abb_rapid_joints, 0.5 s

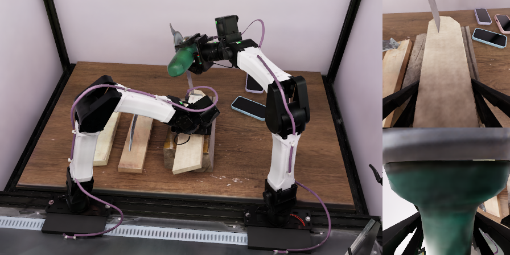R joints 27 99 94 -24 -41 81, 381 16 328, 29 88 -37, -29 -29 -91, 63. L joints -62 107 73 -27 -39 -49, 297 -27 115, 74 -3 -67, -4 -100 0, 81. Camera -668 -92 1045, 71 5 -70, 8 -100 0
T_ROB_R: MoveAbsJ [27.3,98.7,94.0,-24.3,-41.0,81.1], vmax, fine, tool0;
T_ROB_R: g_MoveTo 63.2;
T_ROB_L: MoveAbsJ [-62.4,107.2,73.0,-26.8,-38.9,-49.3], vmax, fine, tool0;
T_ROB_L: g_MoveTo 81.0;

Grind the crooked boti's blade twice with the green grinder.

T_ROB_R: MoveAbsJ [25.8,96.9,85.9,-15.8,-41.7,89.6], vmax, fine, tool0;
T_ROB_R: g_MoveTo 21.8;
T_ROB_L: MoveAbsJ [-62.4,107.2,73.0,-26.8,-39.0,-49.2], vmax, fine, tool0;
T_ROB_L: g_MoveTo 40.6;
